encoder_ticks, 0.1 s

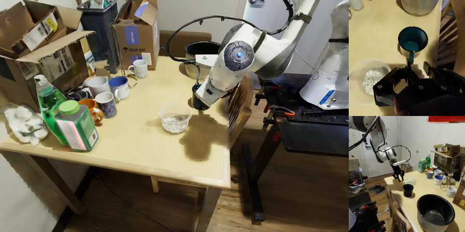R joints 9 27 22 -118 -50 116 -34, 509 153 120, 9 -58 -81, -99 -14 -1, 36. Camera 577 784 590, 9 -73 -68, -99 -12 0
2152,2361,2295,709,1478,3373,1658,36

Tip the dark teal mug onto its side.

2205,2447,2264,791,1453,3296,1696,36
